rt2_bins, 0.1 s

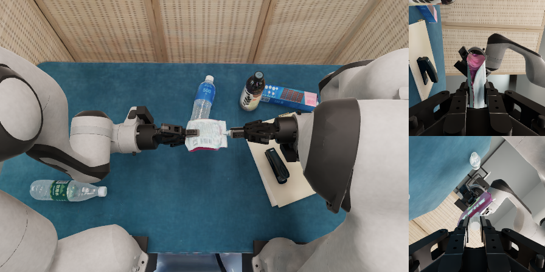R 343 -92 205, -5 99 -10, -70 4 72, 15. L 335 32 196, 5 -99 10, -1 10 99, 18. Camera 68 5 881, 36 -1 -93, 3 -100 2

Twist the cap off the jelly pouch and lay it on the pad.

0 128 128 128 130 92 131 255 128 128 128 128 128 128 254
